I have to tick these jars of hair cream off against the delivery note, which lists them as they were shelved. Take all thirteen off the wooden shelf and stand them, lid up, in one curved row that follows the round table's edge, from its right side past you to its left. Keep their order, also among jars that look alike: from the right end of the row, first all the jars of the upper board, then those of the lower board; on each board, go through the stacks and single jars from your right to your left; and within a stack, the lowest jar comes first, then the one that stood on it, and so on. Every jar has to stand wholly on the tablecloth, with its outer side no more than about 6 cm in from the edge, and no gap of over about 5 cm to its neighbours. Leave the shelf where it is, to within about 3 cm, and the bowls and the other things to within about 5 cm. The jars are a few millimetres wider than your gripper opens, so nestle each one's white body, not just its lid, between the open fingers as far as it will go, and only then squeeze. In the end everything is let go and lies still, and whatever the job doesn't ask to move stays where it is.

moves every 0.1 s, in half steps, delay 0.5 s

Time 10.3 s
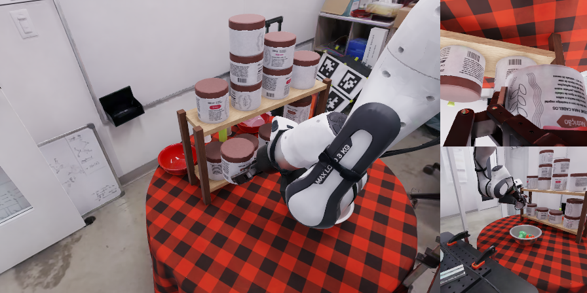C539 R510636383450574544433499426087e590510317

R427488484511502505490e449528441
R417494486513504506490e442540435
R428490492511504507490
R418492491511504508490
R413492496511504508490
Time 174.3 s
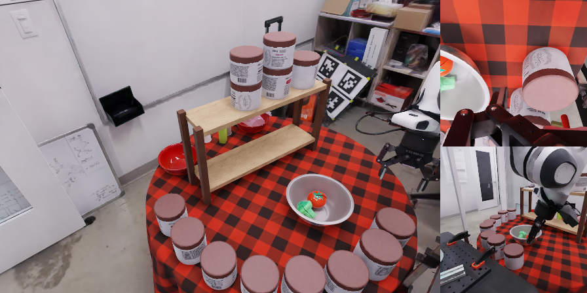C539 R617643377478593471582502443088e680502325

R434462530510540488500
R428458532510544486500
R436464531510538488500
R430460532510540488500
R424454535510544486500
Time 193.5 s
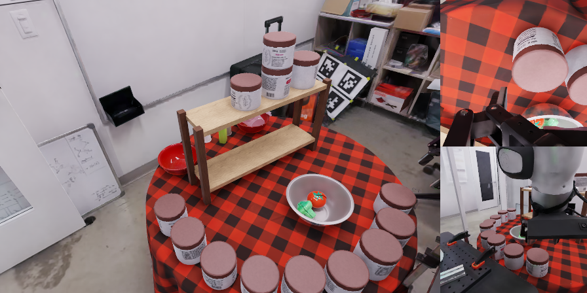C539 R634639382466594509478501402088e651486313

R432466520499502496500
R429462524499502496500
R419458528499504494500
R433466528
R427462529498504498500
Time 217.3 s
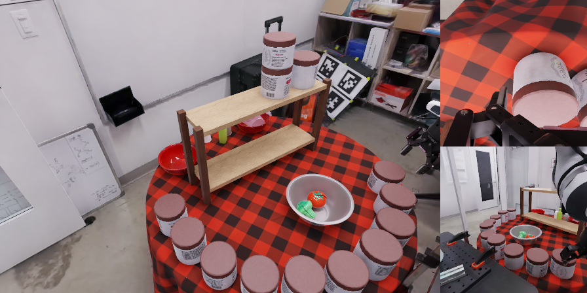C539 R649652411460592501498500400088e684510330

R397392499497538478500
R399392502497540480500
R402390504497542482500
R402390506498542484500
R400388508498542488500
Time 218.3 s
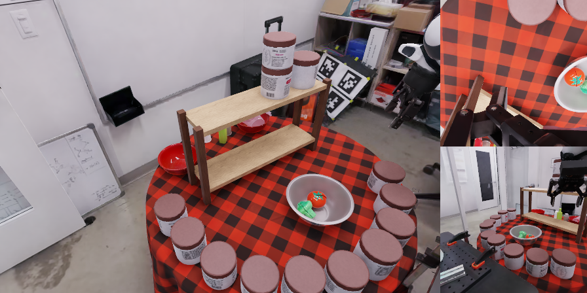C539 R614611412478597508463499407088e651485310

R388384524503540504500
R389384526505540503500
R391386526505538503500
R389384526505538505500
R387386530507538507500
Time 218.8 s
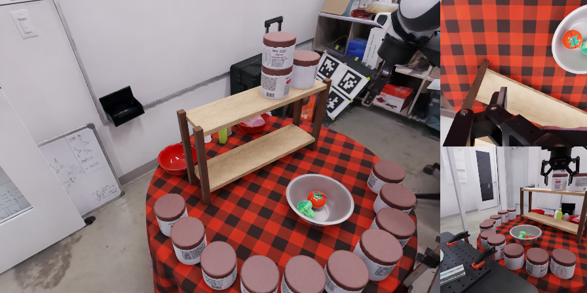C539 R594592413483598512442500418088e639481302

R384390535509538509500
R395414541510532513500
R409442545508524515500
R430466546506518515500
R444480546504514514500
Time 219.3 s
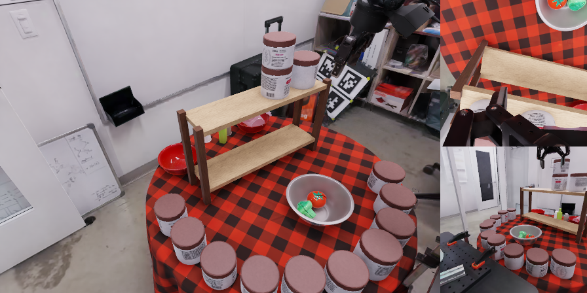C539 R573572415486597518425502434088e635481300

R452492547504510514500
R460498546506506513500e509516549
R466502543506504513500e506514542
R469504541508502513500
R469504539508502511500
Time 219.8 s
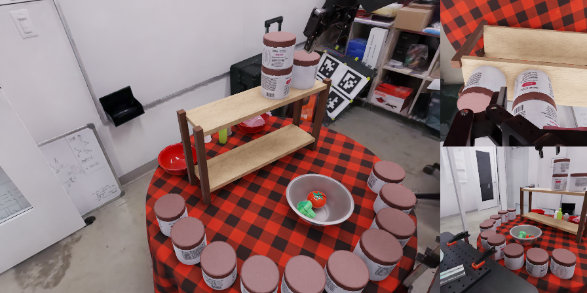C539 R560561419487595527416504446088e635482303

R471504538510502511500
R471504536509502509500
R474504532507502509500
R477502525505502507500
R481500523503502508500
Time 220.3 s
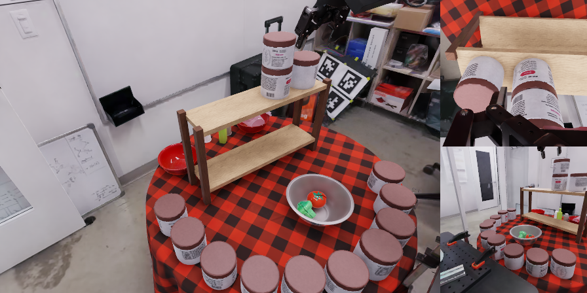C539 R556562423484594530415502447088e636483308

R483498523503502508500
R483496523503502508500
R483496521503502508500
R484498518
R488500512
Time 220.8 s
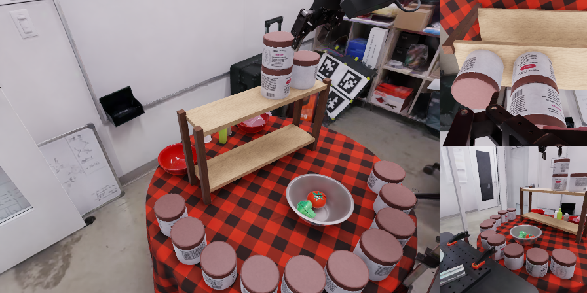C539 R555563425482593532415502447088e637484310

R493500507
R497500505
hold
hold
R502498498
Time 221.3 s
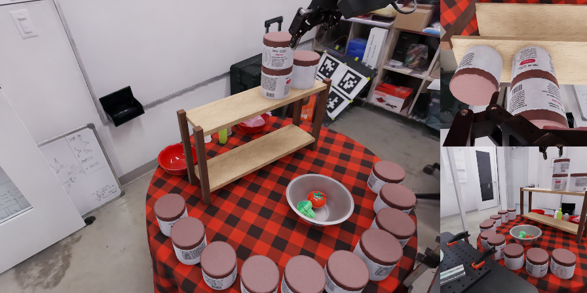C539 R553562427480592533414500448088e637485311

R504498497
R504498497
R504498497
R504498497
R504500497
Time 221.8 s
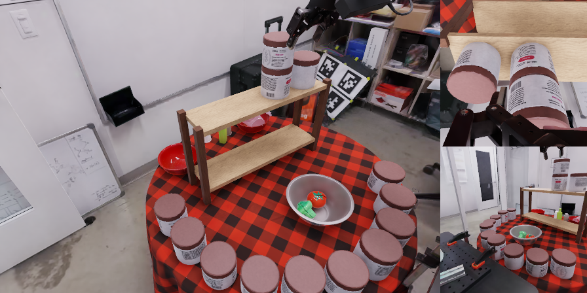C539 R552562428479592534415500448088e637485313

R504498497
R504498497
R504500497
R504500497
R504500497
R504500497
R504500497
R504502497
R504502497
R504502497
R504502497
R499514506
R492524515
R482542531
R469552541
R462550542
R454542547499498506500
R453532551499498506500
R454524549499498506500
R456520545499498506500
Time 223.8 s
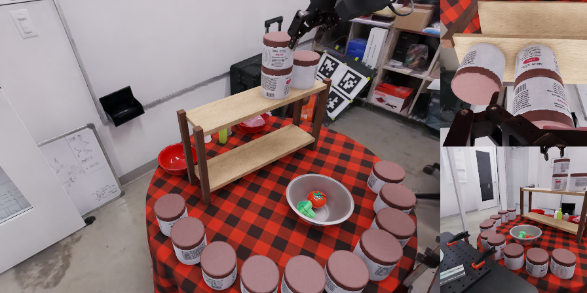C539 R554565429483592534414503449088e637486315

R461516540499498506500
R465512537
R467510535
R468508533
R470508531
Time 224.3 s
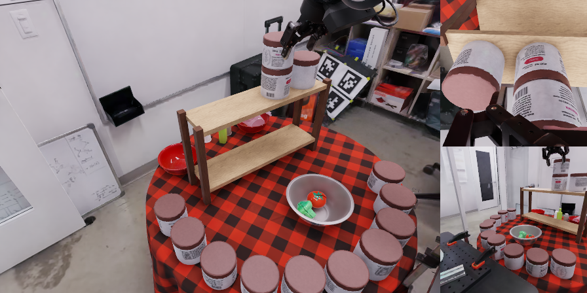C539 R550571435482592534415502448088e637490322

R473510526
R477510521
R480510517
R482510515
R482510513
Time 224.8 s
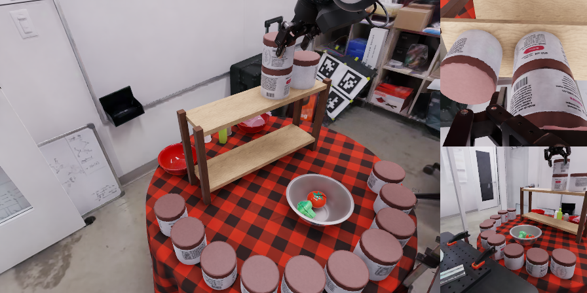C539 R547571439480592535415502448088e636493327

R484510512
R487508510
R495504507
hold
hold
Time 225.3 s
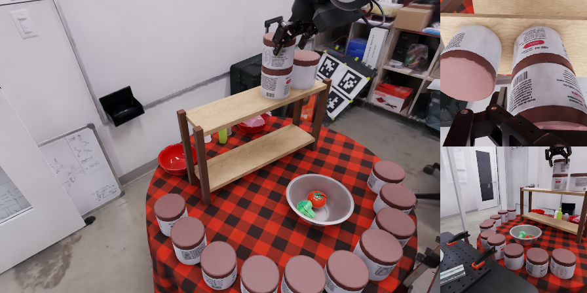C539 R546571440480592534415501448088e636495329

R501496496
R503496495
R503498495
R503498495
R503498495
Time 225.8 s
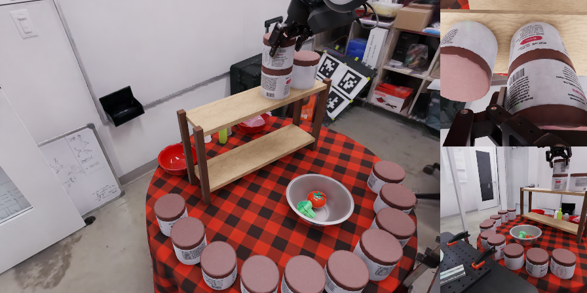C539 R544573442479592533415500448088e635497331

R503498495
R503498495
R503498495
R503498495
R503500495
R503502495
R503502495
R503504495
R504502497
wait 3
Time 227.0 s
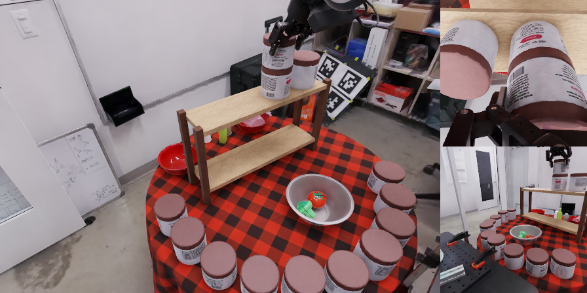C539 R544572442480592534415500448088e635496331

hold
hold
hold
hold
hold
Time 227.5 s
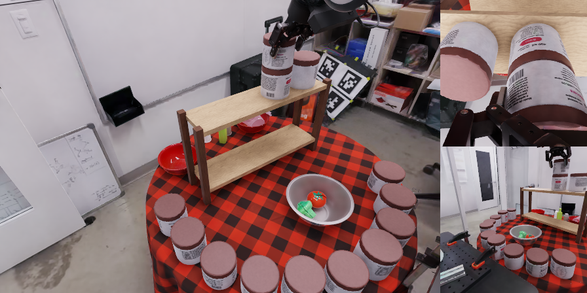C539 R544573441480592533415501448088e635496331

R494500503
R493500507
R493500507
R493500507
R493500507
R493500507
R493500507
R493500507
R493500507
R493500507
R495500507
R497502505
R498504502
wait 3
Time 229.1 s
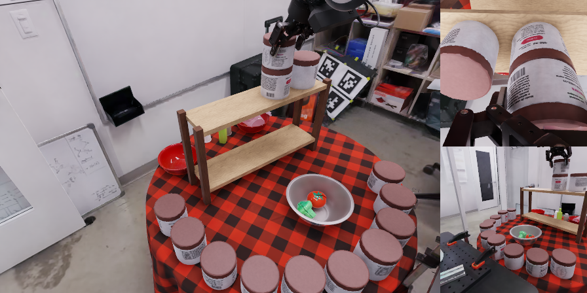C539 R544572442479592534415500448088e635496331

hold
hold
hold
hold
hold
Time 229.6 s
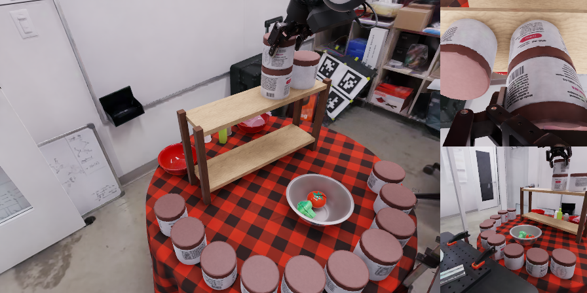C539 R544573442479592533415500448088e635497332

R502500500500500498460
R502498502500500498460
R502500502500500500460
R500500502500500500460
R502482500500500500460
R504462497
R515456476498500500490
R524450454
R536454428498500500490
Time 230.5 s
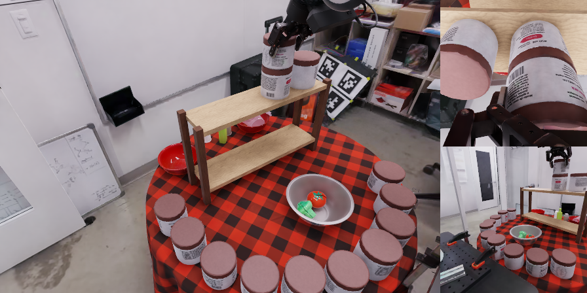C539 R544573442480592533415500448087e635497332

R550464408498498498490
R562474394497498496490
R554482412
R558490413499496496490
R563496416502494498490
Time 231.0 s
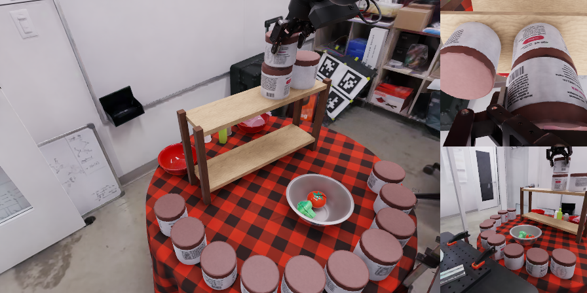C539 R546570440481593532414500449087e636495328

R566500412502492500490
R559498433506494499490
R568514452508488497490
R574532467508480497490
R566534481508480499490
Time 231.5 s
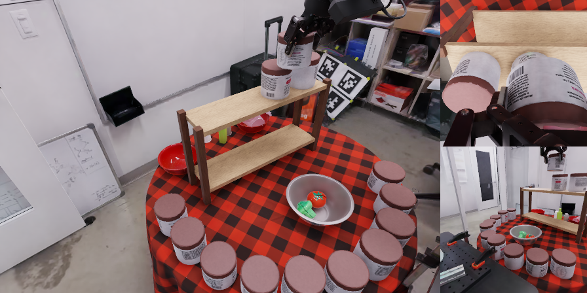C539 R553568426482595526415499448087e637487315

R565546503508476501490
R564552521510472503490
R561558534509468505490
R543542530509476507490
R539546533507474509490
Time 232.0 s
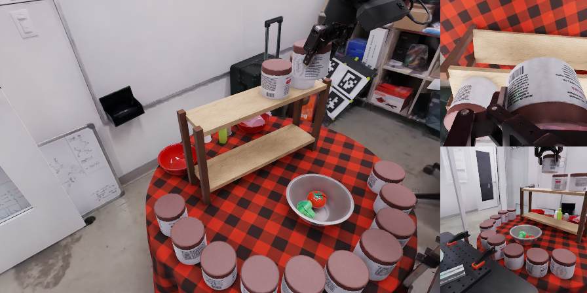C539 R564573416481596522421499439087e636482304

R538550537507470509490
R544558540507466509490
R535544535507474509490e521514537
R540548537507474509490e524516541
R542548537507472509490
